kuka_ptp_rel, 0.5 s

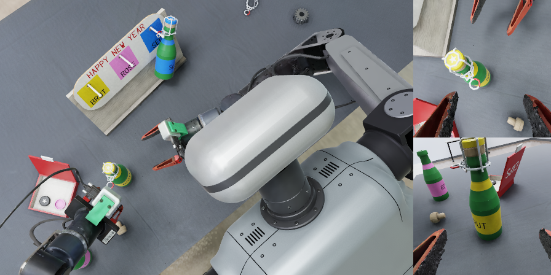R joints -4 151 -64 77 18 -113, 329 95 101, 27 94 -20, 94 -30 -16, 78. L joints -28 94 -28 19 45 13, 282 244 204, 31 -55 -77, -95 -21 -23, 56. Camera 90 121 1064, 18 -15 -97, -64 -76 0

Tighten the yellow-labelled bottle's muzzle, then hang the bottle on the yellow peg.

R: PTP_REL {A1 -2.96, A2 4.73, A3 0.25, A4 -2.35, A5 11.46, A6 -8.61}
R: GRIP(78.5)
L: PTP_REL {A1 10.59, A2 -9.22, A3 1.66, A4 8.63, A5 -12.71, A6 -19.45}
L: GRIP(55.6)
